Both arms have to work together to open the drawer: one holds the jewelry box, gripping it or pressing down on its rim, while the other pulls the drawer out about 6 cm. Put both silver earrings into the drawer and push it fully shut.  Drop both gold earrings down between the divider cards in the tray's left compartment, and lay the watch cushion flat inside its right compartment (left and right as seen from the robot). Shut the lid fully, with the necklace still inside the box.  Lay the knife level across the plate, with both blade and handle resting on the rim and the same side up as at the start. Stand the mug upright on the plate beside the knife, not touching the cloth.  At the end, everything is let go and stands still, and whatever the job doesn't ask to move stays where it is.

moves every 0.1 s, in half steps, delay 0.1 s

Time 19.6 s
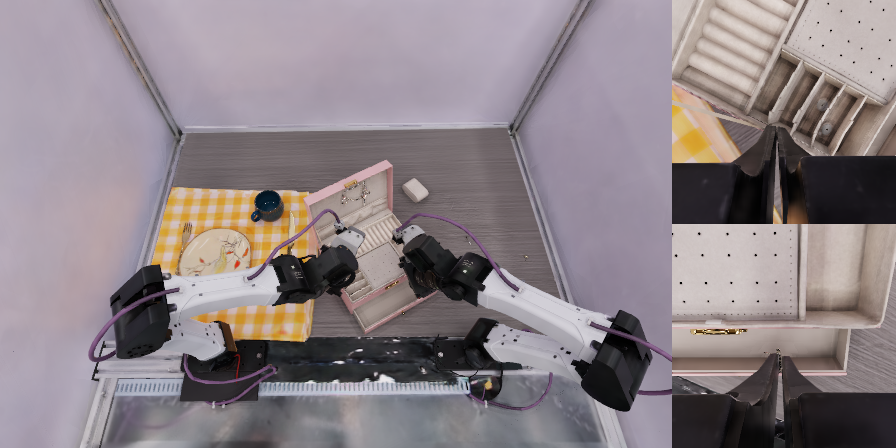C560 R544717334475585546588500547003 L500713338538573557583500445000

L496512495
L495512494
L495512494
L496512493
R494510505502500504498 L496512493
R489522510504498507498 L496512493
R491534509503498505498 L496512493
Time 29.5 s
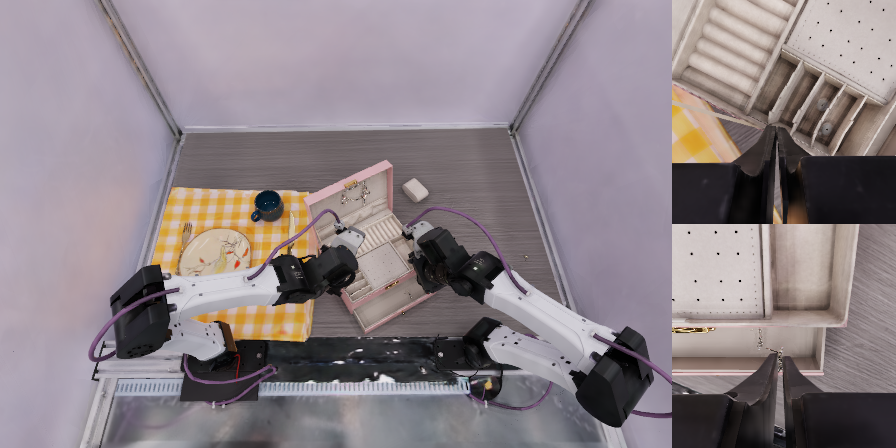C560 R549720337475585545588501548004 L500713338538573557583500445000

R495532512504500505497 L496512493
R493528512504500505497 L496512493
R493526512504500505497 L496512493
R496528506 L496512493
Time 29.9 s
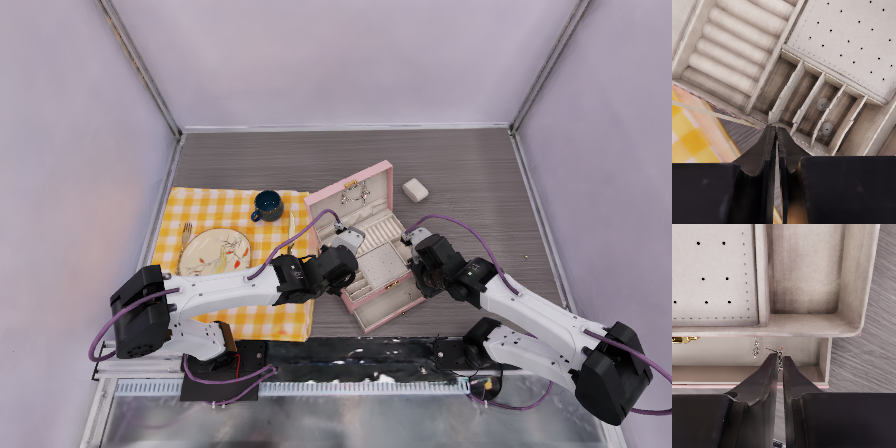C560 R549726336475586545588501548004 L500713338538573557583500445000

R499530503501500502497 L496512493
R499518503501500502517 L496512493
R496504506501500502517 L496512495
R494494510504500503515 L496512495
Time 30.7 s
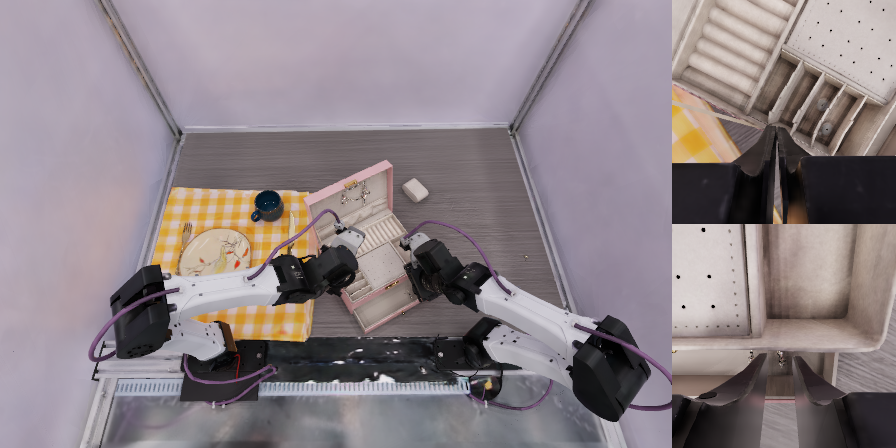C560 R549730336475586545588501548019 L500713338538573557583500445000

R498496505 L496512493
R498496505 L496512493
R513476498500504496500 L495512494
R525454492497510490500 L495512494
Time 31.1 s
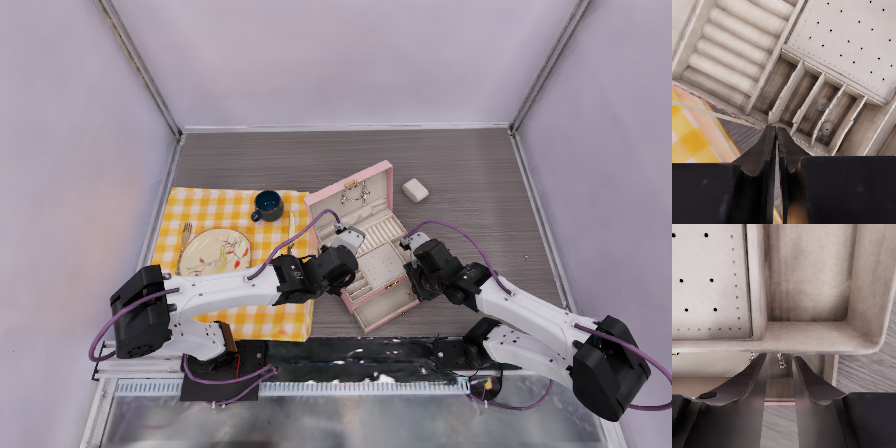C560 R550729336476586545588500547019 L500713338538573557583500445000

R526444481517510489481 L495512494
R523440469539510492481 L496512493
R520464450544506494488 L496512493
R526488443541508493500 L496512493
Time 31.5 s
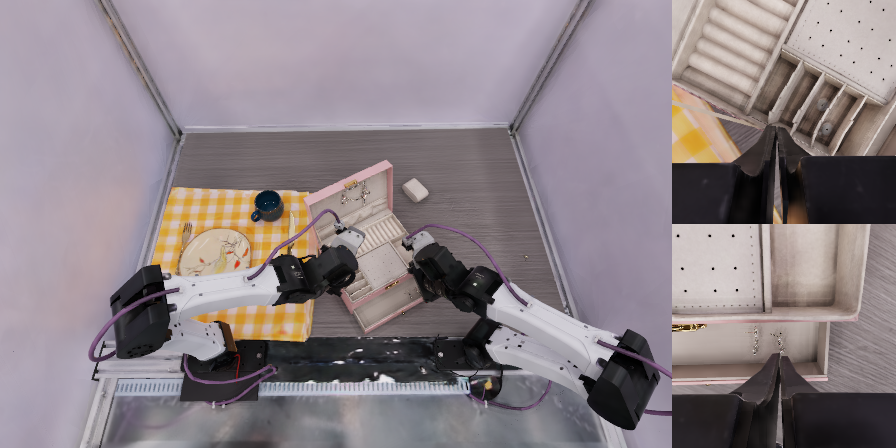C560 R547719331470574560586494550000 L500713338538573557583500445000

R531510449534512492500 L496512495
R526514458532510493500 L496512495
R514524464528504498500 L495512494
R501532470523500502500 L496512493
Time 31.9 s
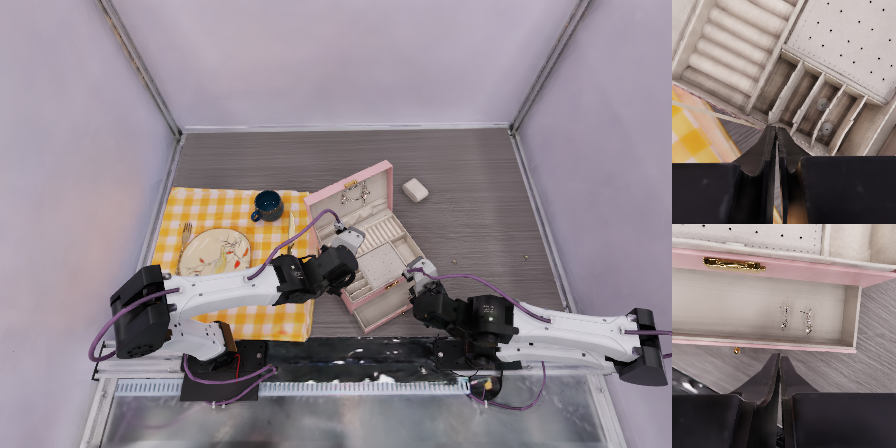C560 R545721321465566566582487556000 L500713338538573557583500445000

R497550488516496497500 L496512493
R493558504510492493500 L496512493
R483538528507494496500 L496512493
R473514544507494501500 L496512493
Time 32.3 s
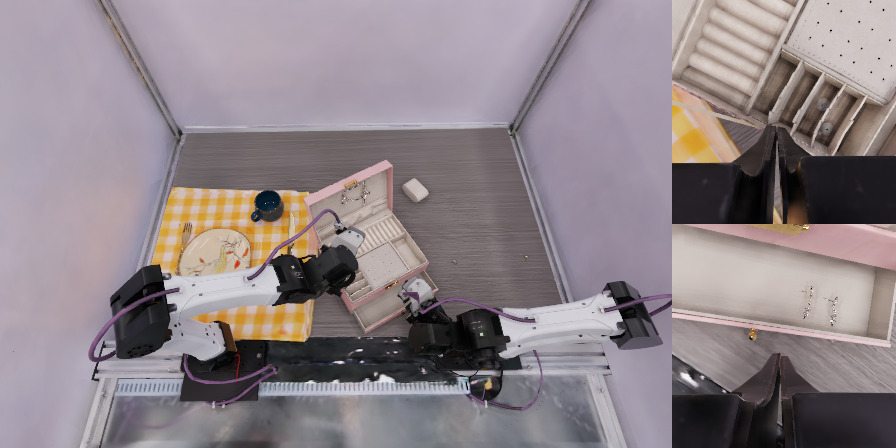C560 R545729321465565568580483557000 L500713338538573557583500445000

R465498551506494504500 L495512494
R464498549505492502500 L495512494
R466500548506490499500 L495512494
R466500550504492498500 L496512493
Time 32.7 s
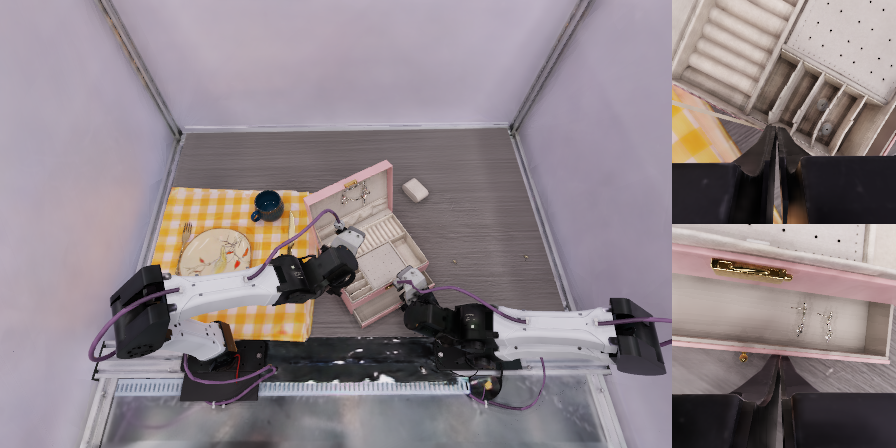C560 R541729328466564569581483556000 L500713338538573557583500445000

R472502547504494498500 L496512493
R474504546502496499500 L496512493
R477498536503496501500 L495512494
R480494528503496501500 L496512495
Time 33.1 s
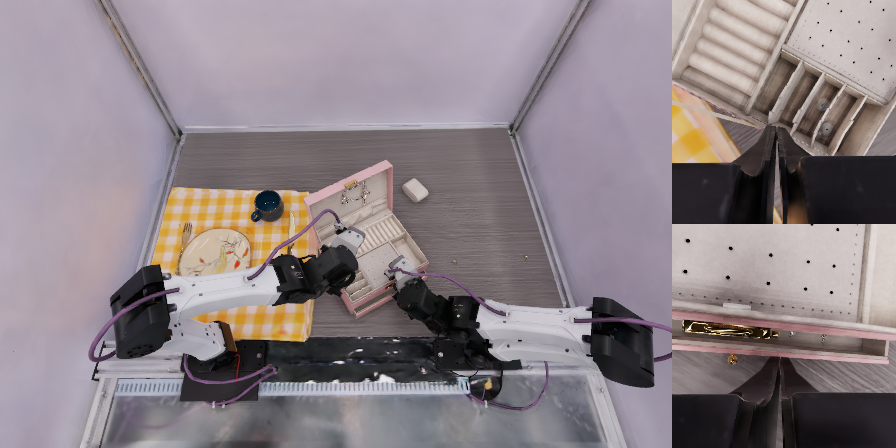C560 R540733335470566569581479555000 L500713338538573557583500445000

R480488523 L496512495
R484490521501498502500 L496512493
R485488519 L496512493
R484486512 L496512493
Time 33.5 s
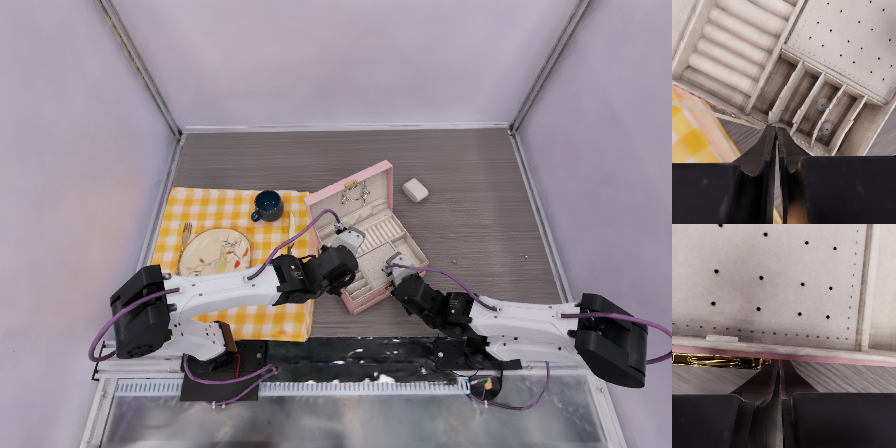C560 R540734337471567568581479555000 L500713338538573557583500445000

R482480509504498505500 L495512494
R482480509505498506500 L496512493
R483480511505498506500 L496512493
R486480512505498506500 L496512493
R485480510504498507500 L496512495
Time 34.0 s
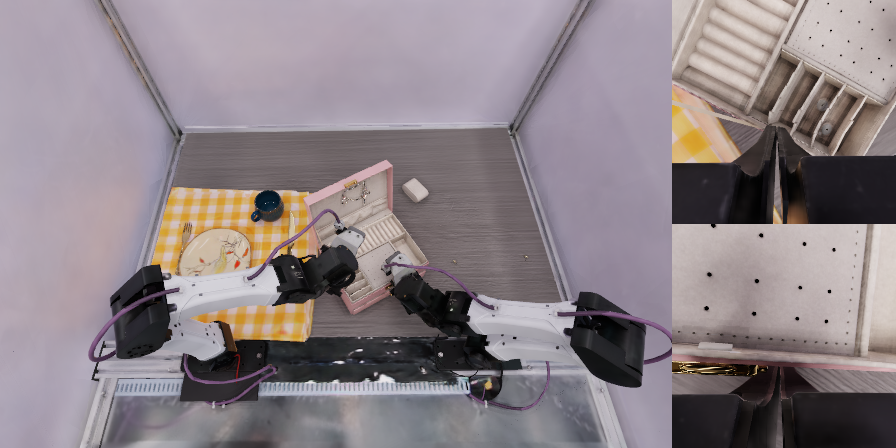C560 R540733337471567568580478555000 L500713338538573557583500445000

R484482508503498505500 L496512495
R487486506 L495512494
R493492504 L496512493
R495494503 L496512493
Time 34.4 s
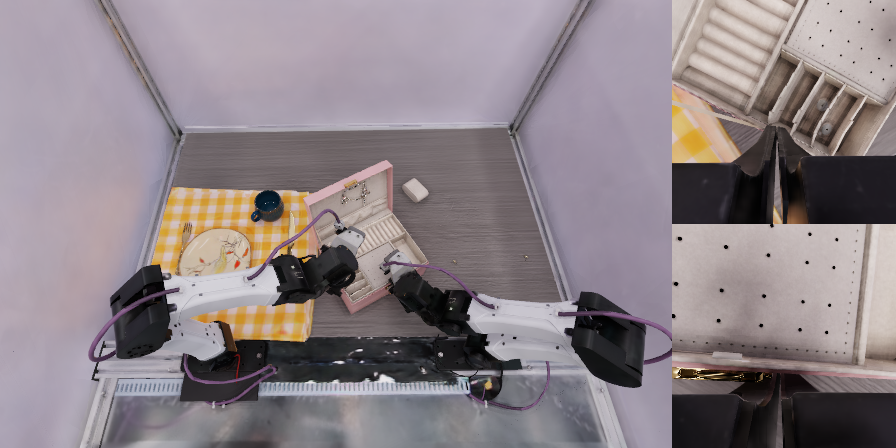C560 R539732337470566569580478556000 L500713338538573557583500445000

R495494503 L496512493
R495494503 L496512493
R495494503 L495512494
R495494503 L495512494
R495494503 L495512494
R495494503 L496512493
R495494503 L496512493
R495494503 L495512494
R495494503 L496512495
R495496503 L496512495
R495496503 L496512493
R496496502 L496512493
R496496502 L496512493
R496496502 L496512493
R522494481496498493500 L496512493
R547490455490496480500 L496512493
R561480448485480474530 L495512494
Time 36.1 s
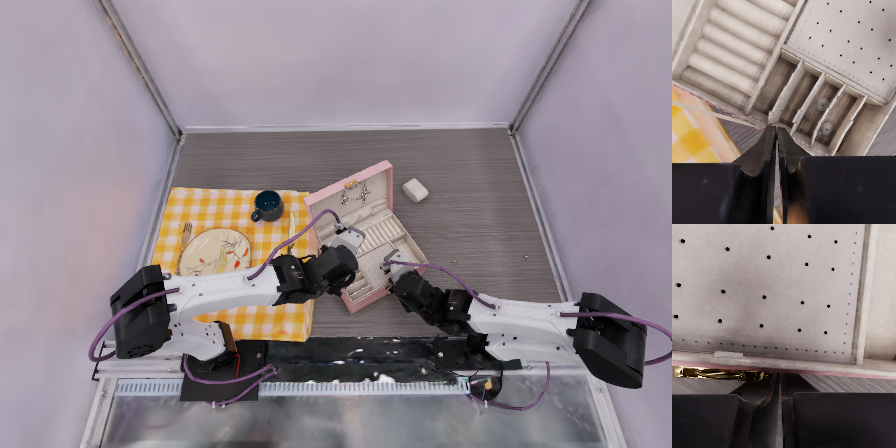C560 R538726337466564569580481557002 L500713338538573557583500445000

R577490444476466465530 L495512494
R598514459471458454525 L481498489494500510500
R607534468467452447500 L465482484491500518500
R604550471464446444500 L448448485491496518540
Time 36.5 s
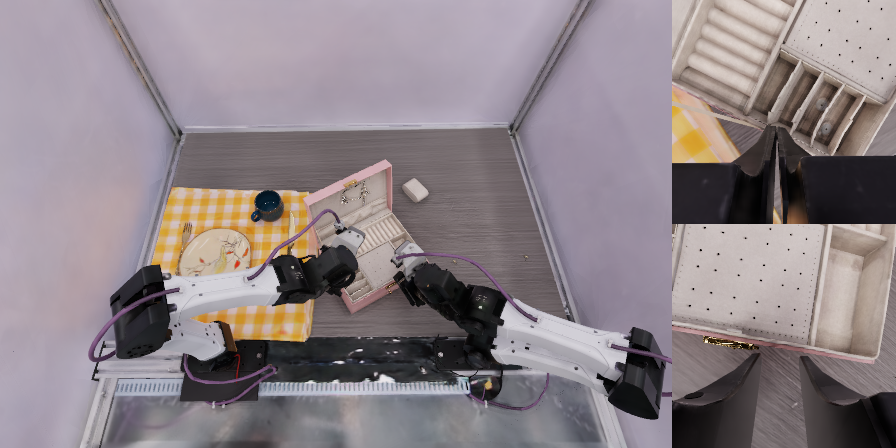C560 R545714340460563567574479564030 L499713338536575556583502444004

R589554468463440447500 L432414489493492517540
R575554468462430454500 L406386499499482507532
R562554467460424459500 L381374507504474498500
R558564469453416463500 L354388511505468497500
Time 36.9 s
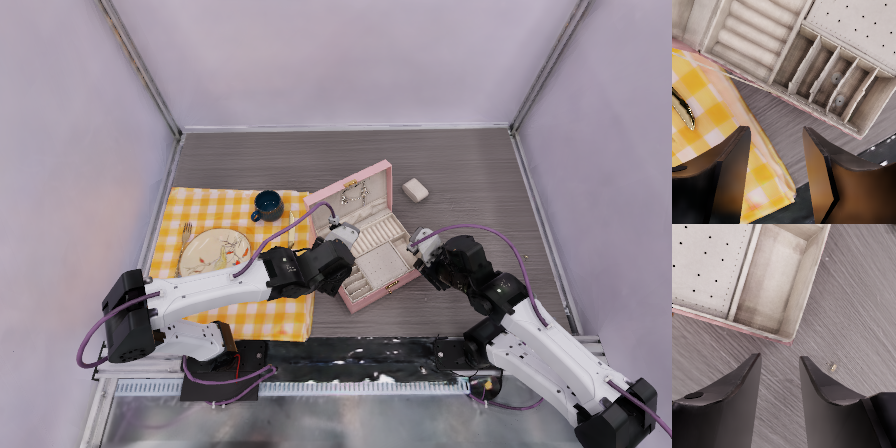C560 R557712346463571560560469574030 L490702337532577556585503447040

R551566468448410467500 L340406509504464500500
R545568465442404473500 L342418508504466503500
R542564459438402479500 L344422505504470505500
R537556457435406485500 L351420506505474502500
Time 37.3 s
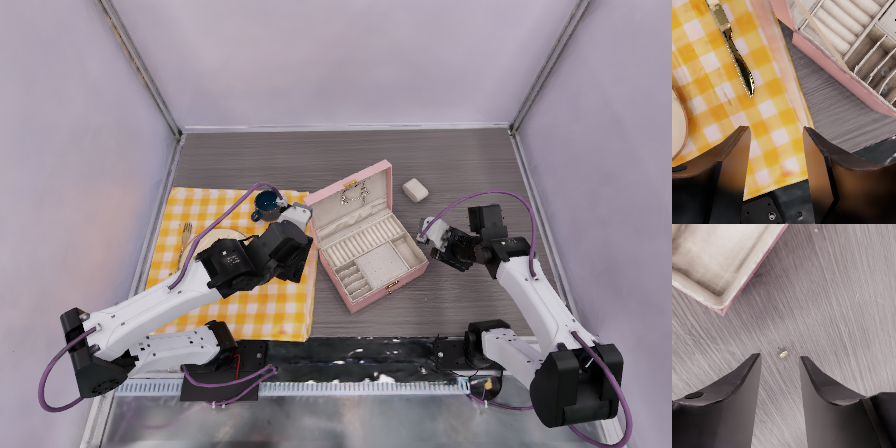C560 R569716355463586537528473592030 L467689340522574563594502465040

R533546455435412490500 L359418502504480500500
R520542455440434496500 L372420502505484497500
R511538450445456500500 L387424502505488497500
R498534428449474505500 L402432501507490496500
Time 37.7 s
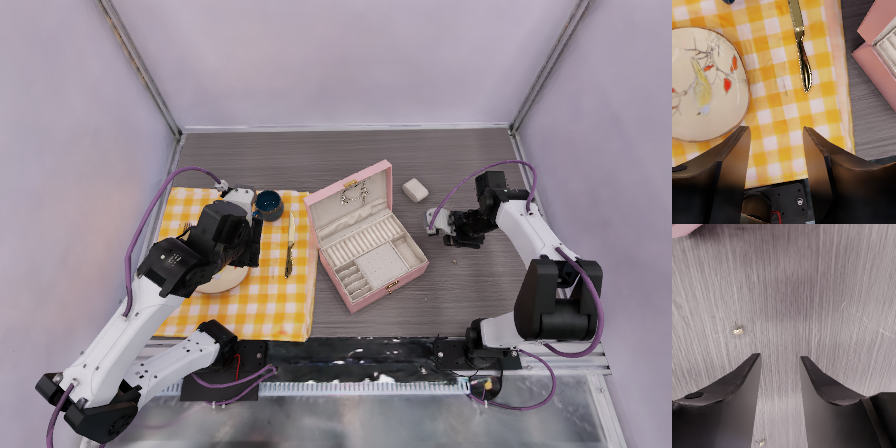C560 R576718364464592515496483598030 L444678343511570570599500484040

R491530413453484505500 L411438501507490496500
R488530403454492507500 L427446500508488498500
R489532401454494507500 L437448499509486500500
R488530403456496506500 L470460497507496501500
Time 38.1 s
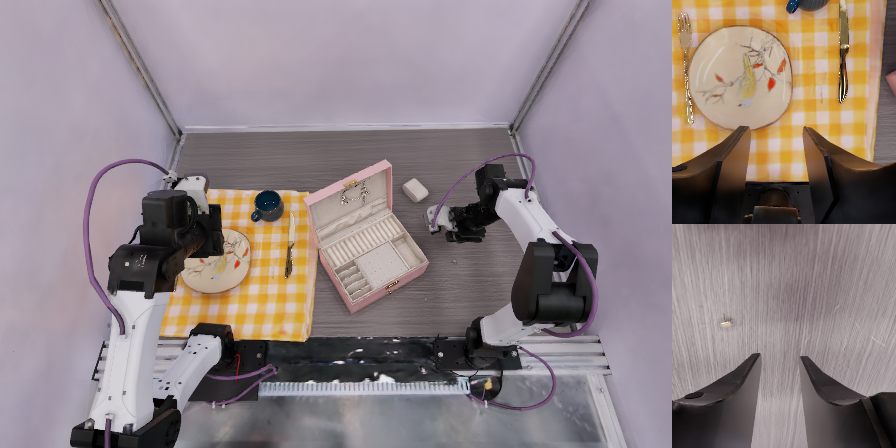C560 R576718365464593511490484598030 L428671345500568573600500501040

R489530405457498508500 L490472498
R489528410459498507500 L501478497504504498500
R490526416461500506500 L505480496504504498500
R488520426467500505500 L502478495
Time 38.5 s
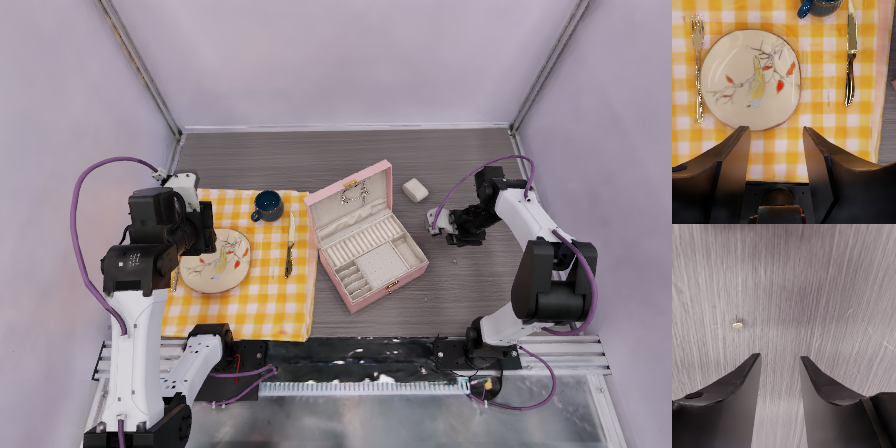C560 R576721361464593504489491599030 L427671345500569573600500500040

R489510441474500506500 L502478495
R491502458482500504500 L500480496
R493498472488500503500 L501488497
R495498485495500503500 L499494498
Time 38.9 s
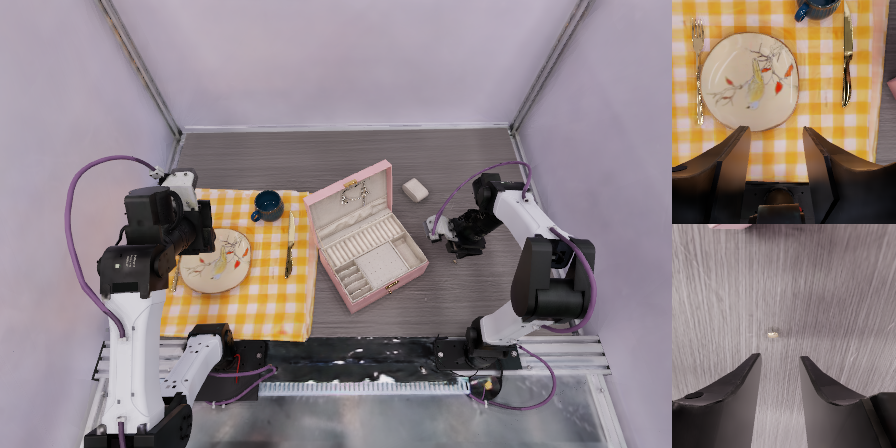C560 R575722355462593495489501599030 L428668344501567574600499499040

R498498492
hold
hold
R500498504
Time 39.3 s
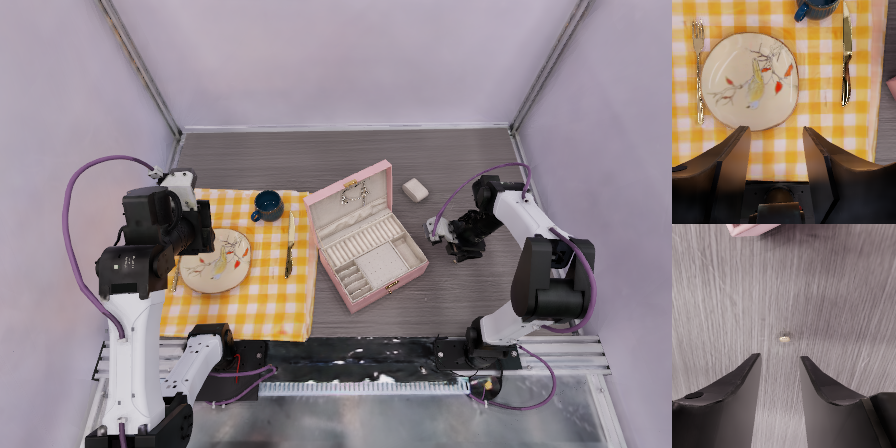C560 R575722353462592493489503599030 L428668344501567574600499499040

R500498504
R500498504
R500498504
R501496506
R501496506
R500496504
R500498504
R502498504
R502500504
hold
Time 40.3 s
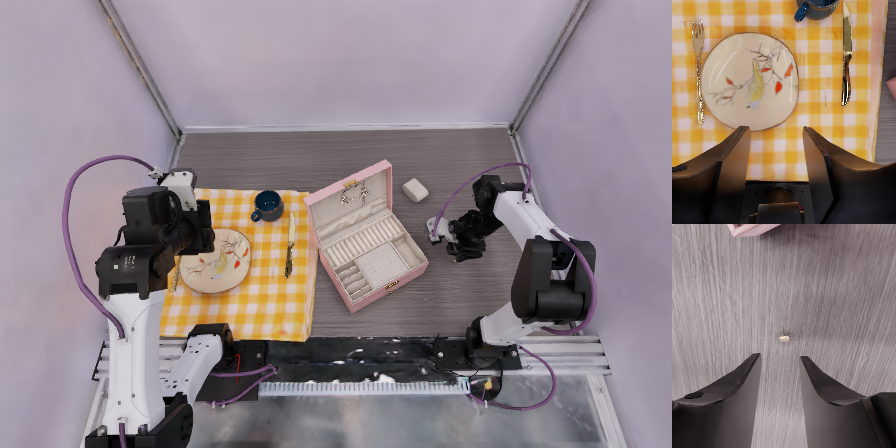C560 R575722354462592494489502599030 L428668344501567574600499499040

hold
R512522512506486484500
R526542521512474470500
R525554519509472469500
R518556514505476473500
R512552510502486481500
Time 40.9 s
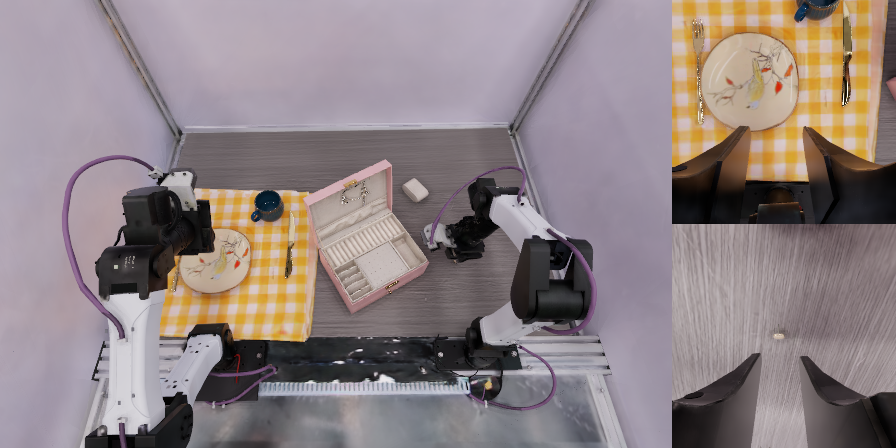C560 R577728355471596495479499598030 L428668344501567574600499499040

R507550505499492489500
R505548497496494493500
R505546493495496494500
R505536493495496494500
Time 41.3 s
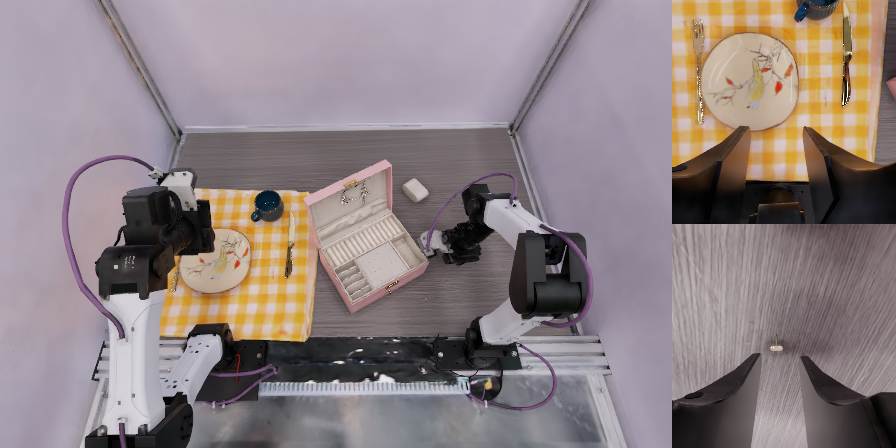C560 R577733354473596494478500598030 L428668344501567574600499499040

R505526496495496494500
R504516500496496493500
R504514500496496493500
R505512497495496494500
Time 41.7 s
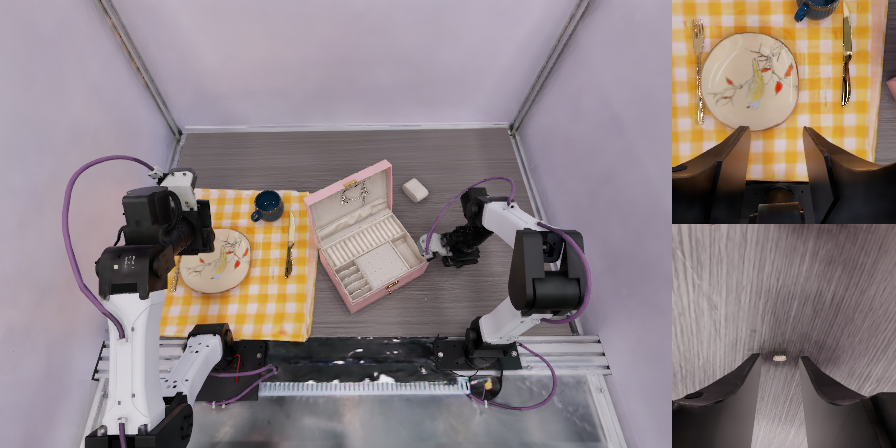C560 R577734354473596494478500598030 L428668344501567574600499499040

R505512497495496494500
R505510497496498495500
R504506498
R501500502
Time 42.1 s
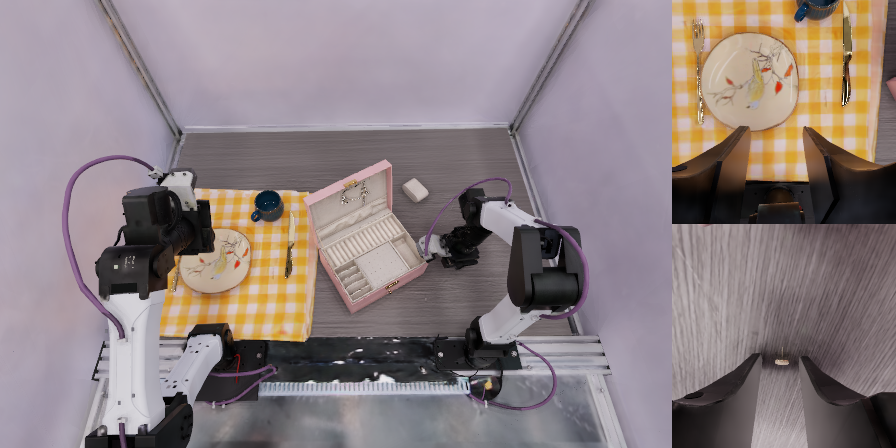C560 R577736354474596492477502597030 L428668344501567574600499499040

hold
R501496502
R501490502
R501490502
R502490504
R502490504502500499470
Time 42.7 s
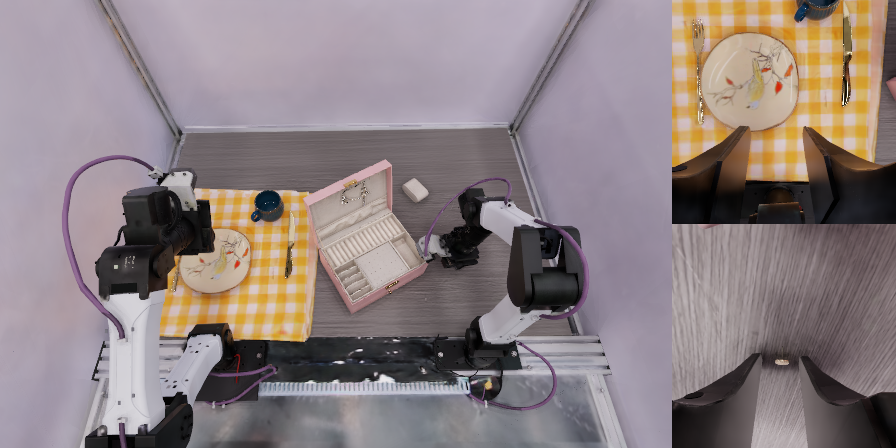C560 R577736354475596492476502597024 L428668344501567574600499499040

R502490504502500499470
R502490504502500499482
R500490504502500499492
R500490504500500500492
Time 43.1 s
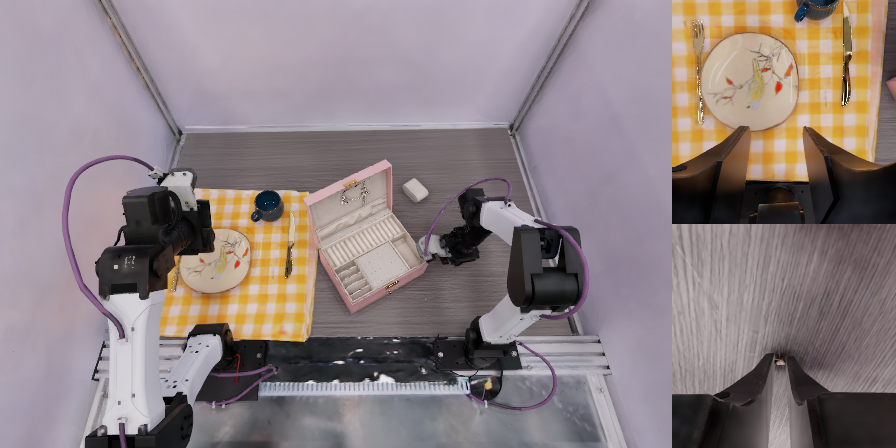C560 R578736354476597492476503597009 L428668344501567574600499499040

R500490504500500500492
R500492504
R498496501
hold
hold
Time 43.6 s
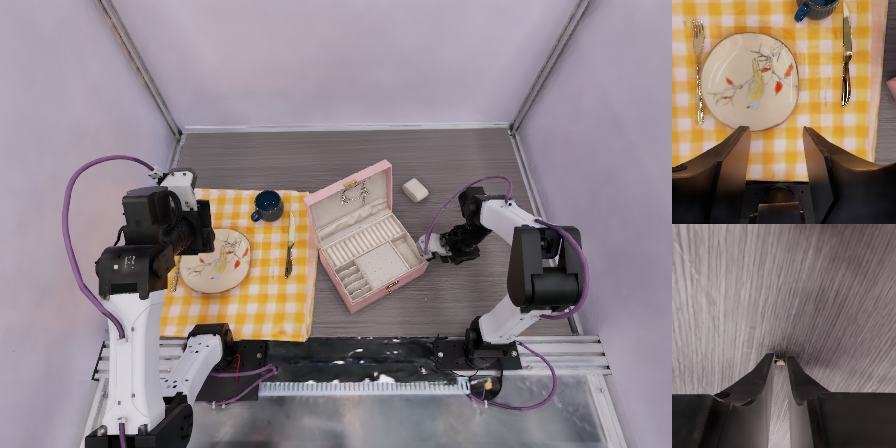C560 R578735354476597492476503597009 L428668344501567574600499499040

R497472484494504501492
R493446468487506500492
R469414464487510502492
R447396464490514503492
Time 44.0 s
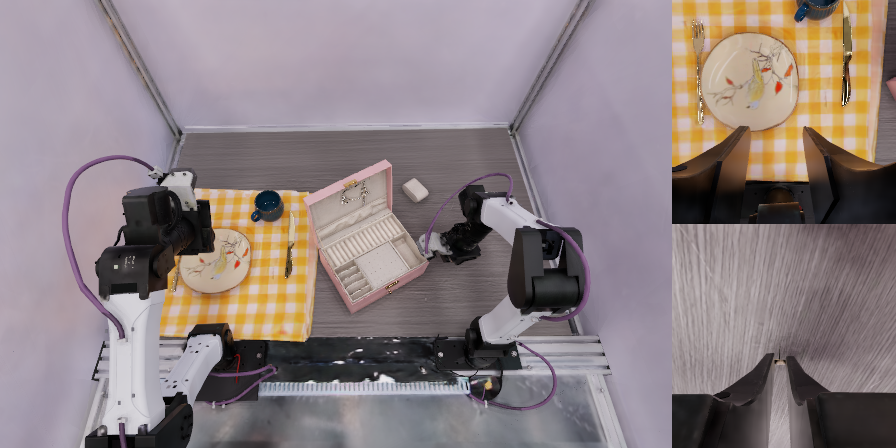C560 R575727353476597490476505597009 L428668344501567574600499499040

R414396460493514504492
R389404456492516506492
R368424453493512512492
R356438457493508517492
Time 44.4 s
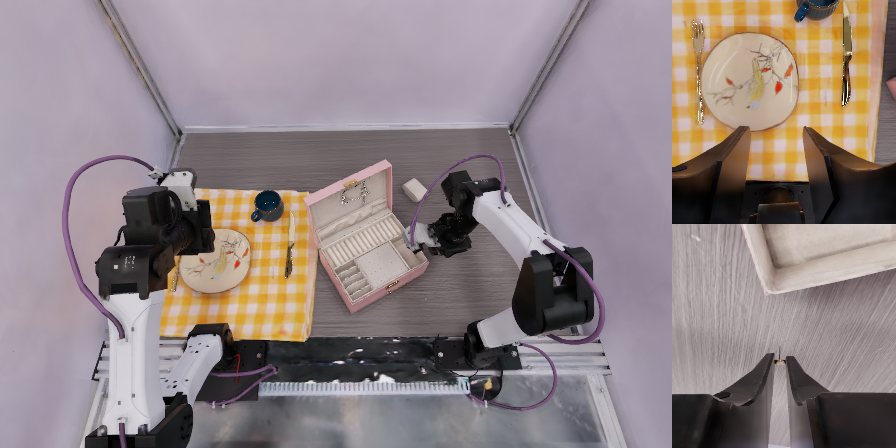C560 R558712349475596491473503596009 L428668344501567574600499499040

R348456458491502522492
R342468464490496525492
R339480463489494528492
R337492462486490527492
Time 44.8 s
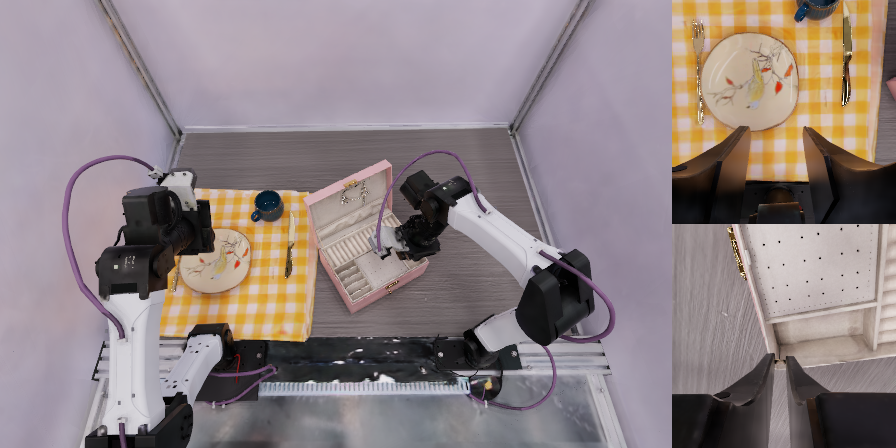C560 R535706341468594485464503593009 L428668344501567574600499499040

R335498467486490527492
R333496473489488528492
R348500481494490528492
R364504486495490527492
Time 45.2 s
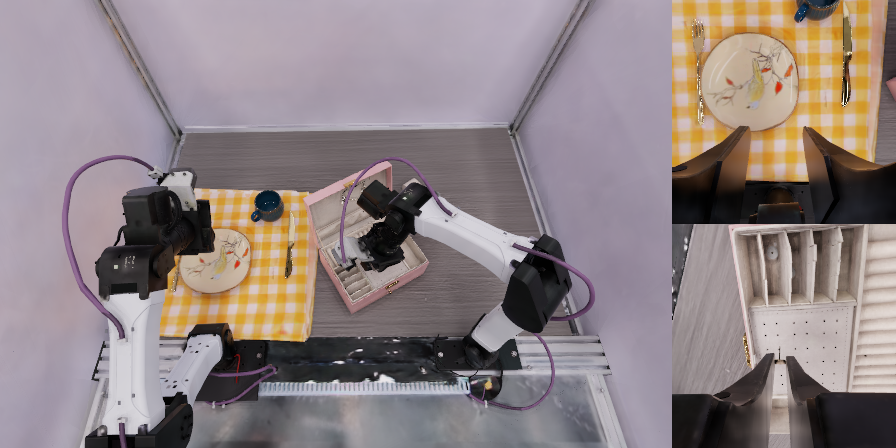C560 R514706335463590478454503589009 L428668344501567574600499499040

R412524492495496518492
R443538497495498512492
R467534501495502509492
R479528502495502507492
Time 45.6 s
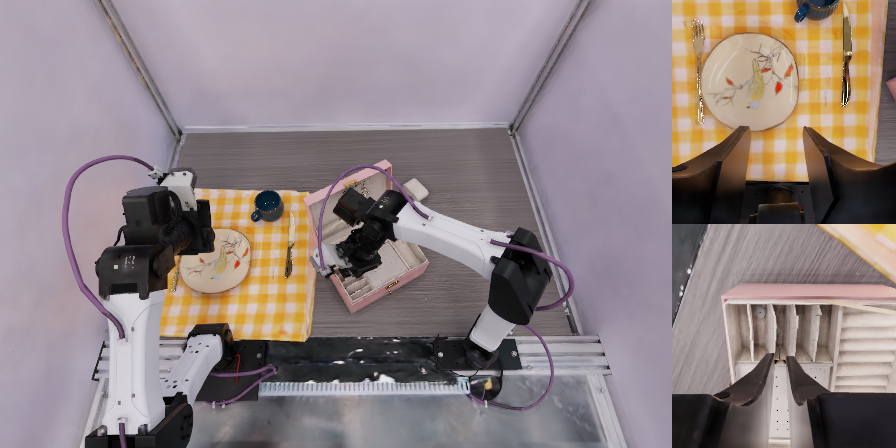C560 R507708334461589477451501587009 L428668344501567574600499499040

R483524497494502505492
R483520497494502505492
R483520497494502505492
R485520496494502505492
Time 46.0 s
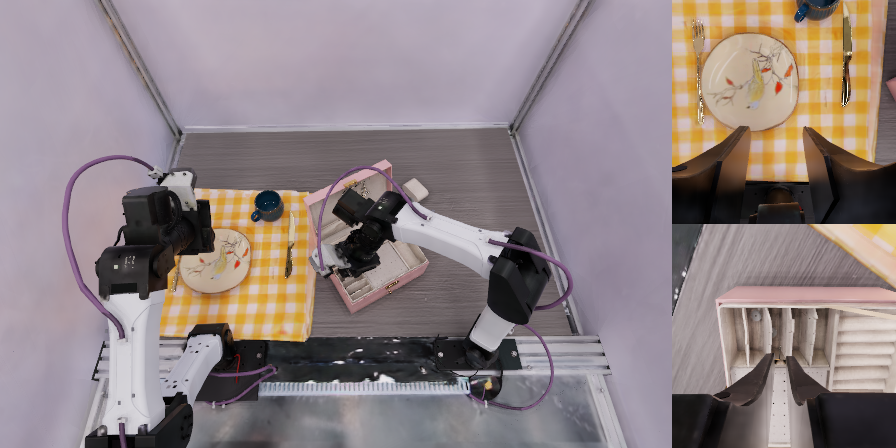C560 R506709334459588476451501587009 L428668344501567574600499499040

R488518497495502503492
R490512498
R494502501
hold
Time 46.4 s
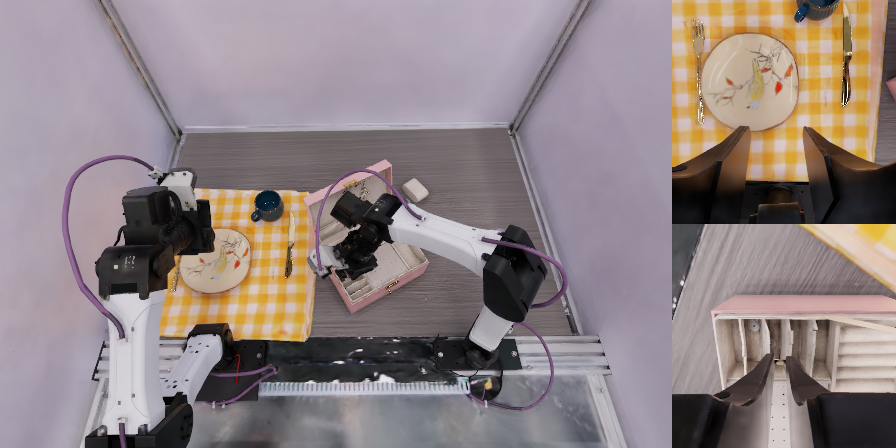C560 R505711334458587475452503588009 L428668344501567574600499499040

hold
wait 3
R501506502501500502492
R497514504
R501522502
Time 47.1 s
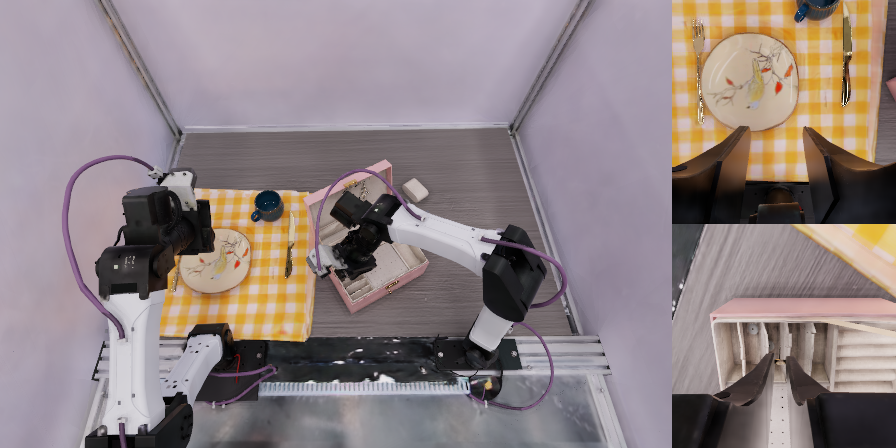C560 R505712334458587474452503588009 L428668344501567574600499499040

R503524501
R501516502
R499506503
R495496507504500503514
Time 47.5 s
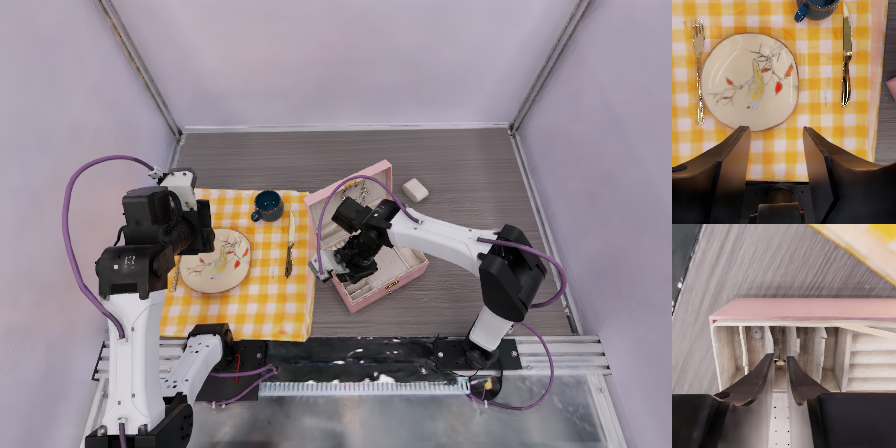C560 R506715333459587474452504588009 L428668344501567574600499499040

R496496506501500502509
R497496504501500502508
R497496504
R497496504
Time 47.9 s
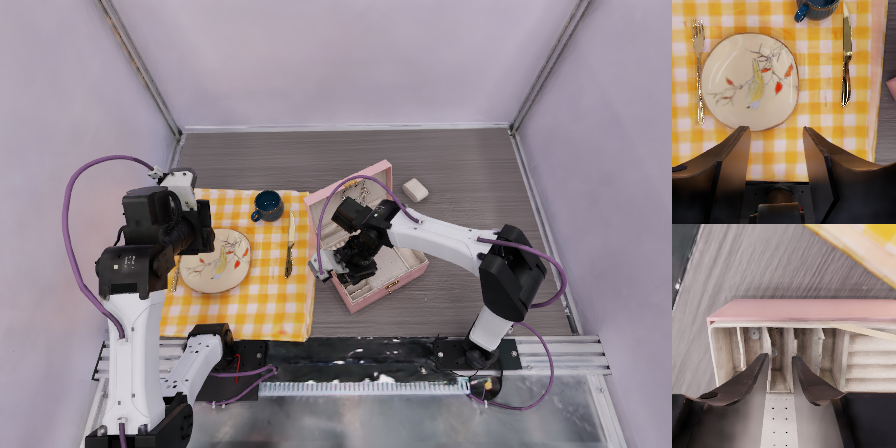C560 R505715333459587474452503588018 L428668344501567574600499499040

R497496504
R497496504
R497496504
R508472503499506498500
R521448501497510495500
R562442512500532496512
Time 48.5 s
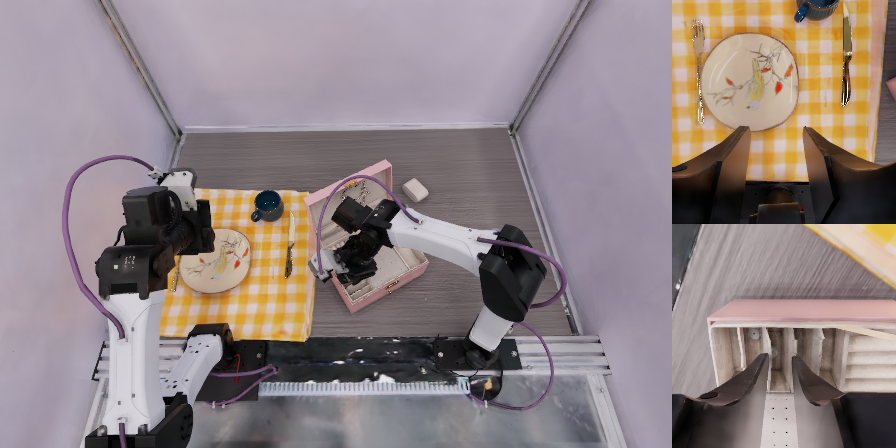C560 R505714333459587474453504588018 L428668344501567574600499499040

R602446521503550496512
R653468525502568495509
R679488524503576492500
R684510521498578487500
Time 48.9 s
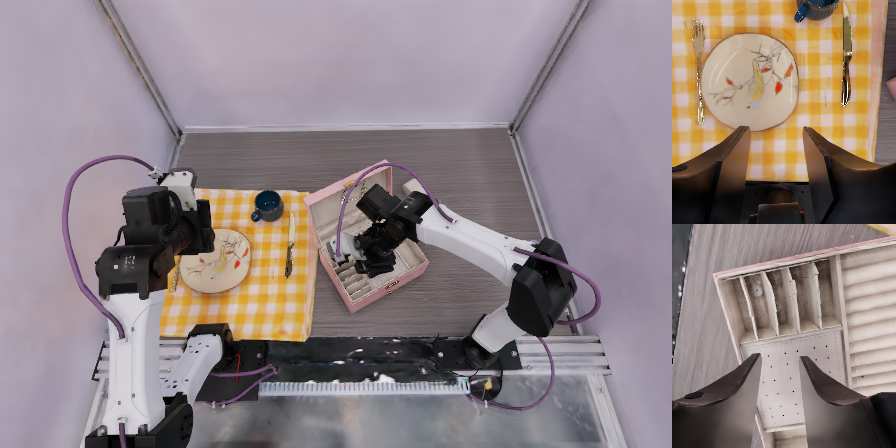C560 R525706338450586490484502599030 L428668344501567574600499499040

R682522522496578487500
R680528526496580487500
R680532526496582487500
R680534526494584487500
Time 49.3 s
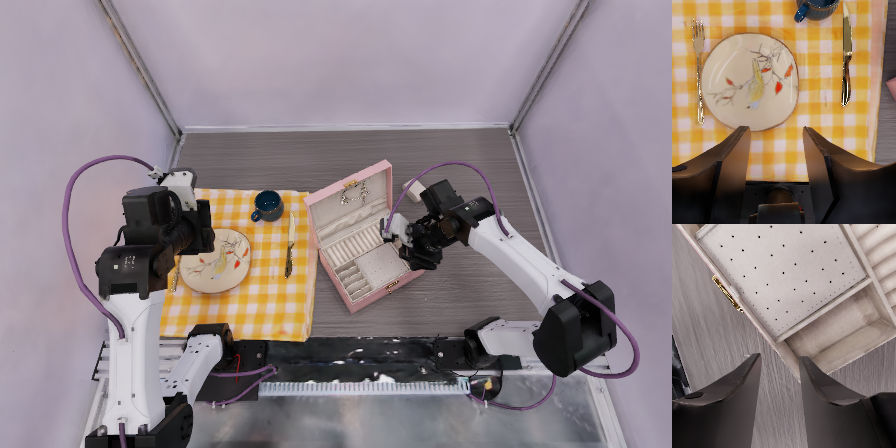C560 R552709345453587512528502596030 L428668344501567574600499499040

R678534527494586487500
R679536528492588488500
R677538529494588487500
R679538533494590487500
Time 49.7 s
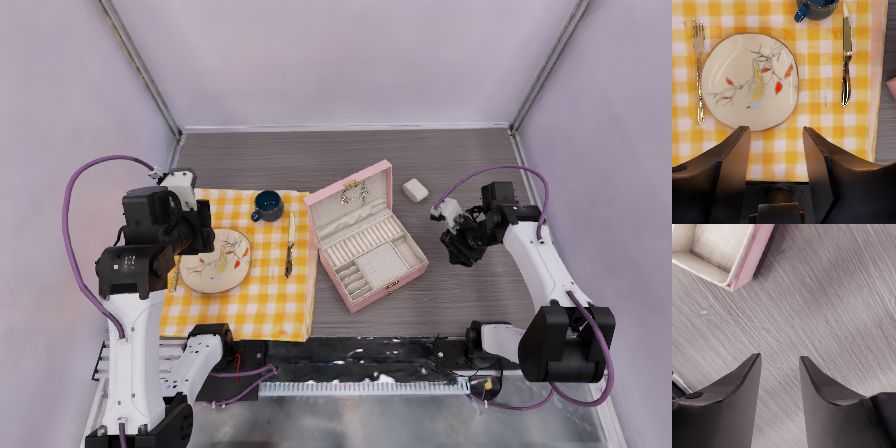C560 R580712352465589530570503572030 L428668344501567574600499499040

R679542535492592488500
R680542530491592491500
R679534535493592490500
R667520536497584488500
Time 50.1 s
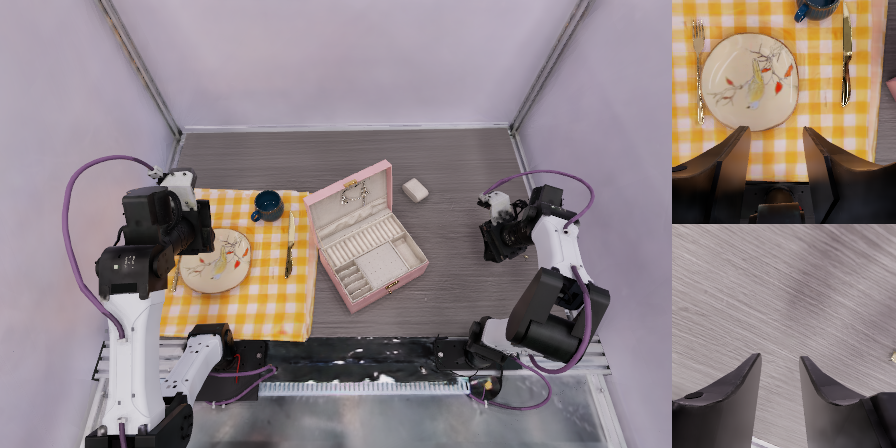C560 R603720354479591535593507537030 L428668344501567574600499499040

R654512536498576487500
R618508527498556487500
R590508516497540490500
R558502509496524493500
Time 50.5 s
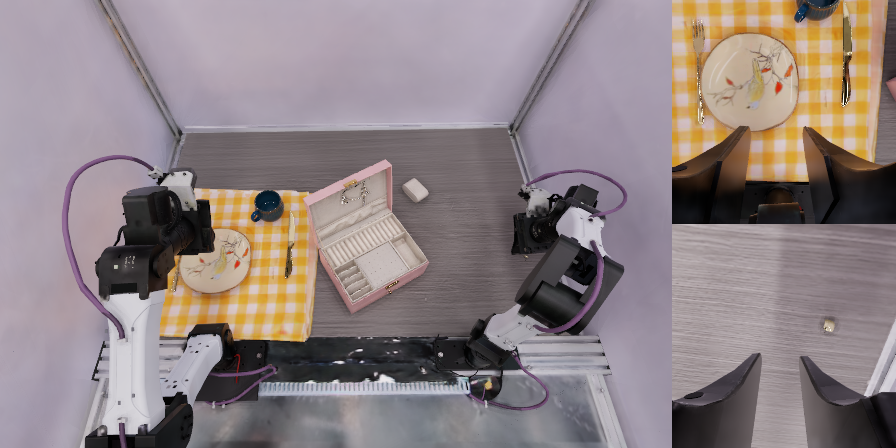C560 R621723359493592538600505507030 L428668344501567574600499499040

R538498504498514492500
R526494503498510492500
R522496500498508492500
R521496498498506492500
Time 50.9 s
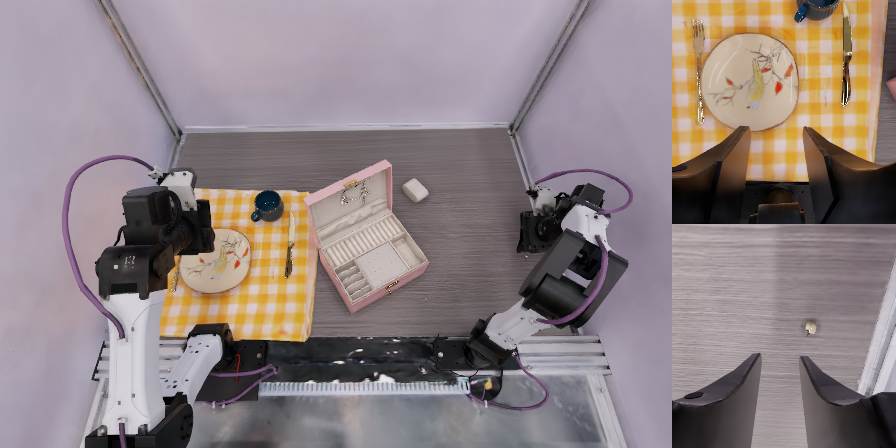C560 R623723360494592538600506503030 L428668344501567574600499499040

R521496498498506492500
R520496499498506492500
R514496502499504494500
R507498501
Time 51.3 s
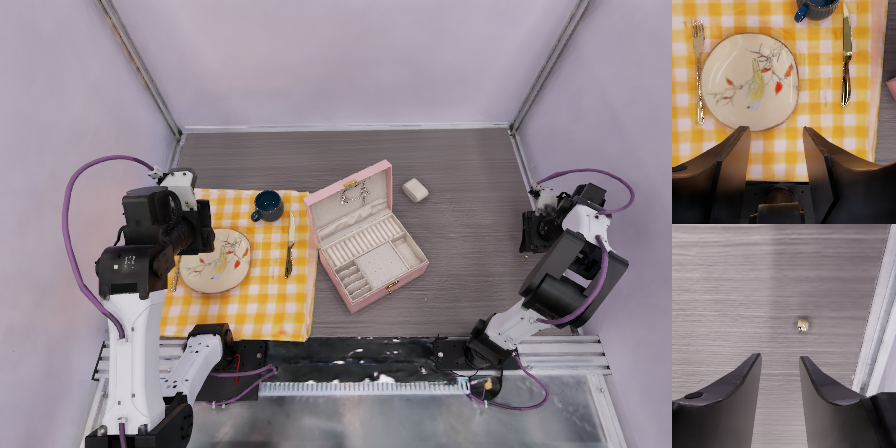C560 R625722360498593537600502501030 L428668344501567574600499499040

hold
hold
hold
hold
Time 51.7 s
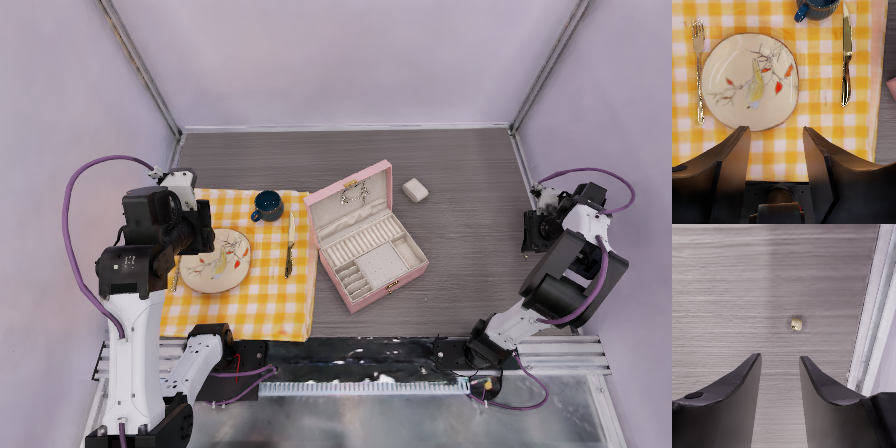C560 R626722360499593537600501500030 L428668344501567574600499499040

R514520502486494494500
R531540505473490486500
R532550511473490486500
R519552511480488490500
R504540509490490494500
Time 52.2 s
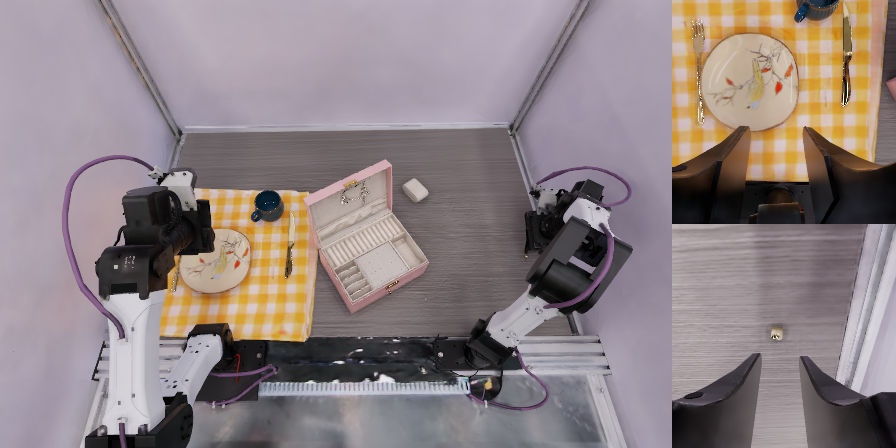C560 R630730360502596526600498501030 L428668344501567574600499499040

R502530513499490494500
R496532506498492496500
R487540495496492500500
R481538489493492504500
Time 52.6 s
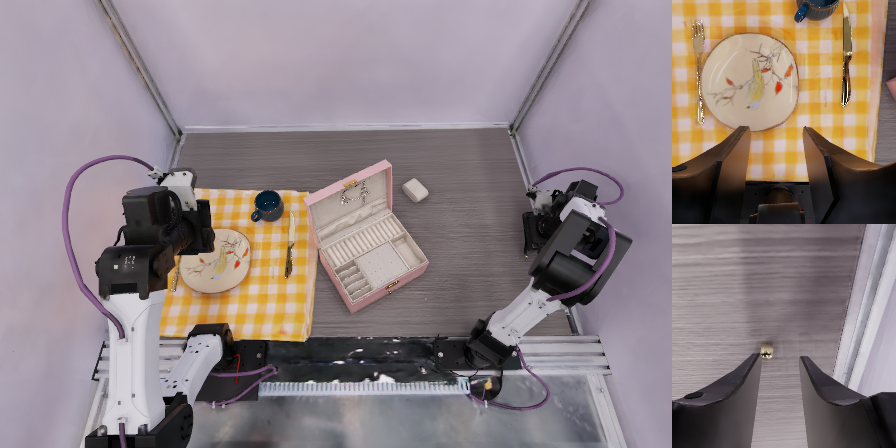C560 R632733363504596527600495501030 L428668344501567574600499499040

R479532484491492504500
R482522486493492504500
R483516488495492503500
R483516488495492503500
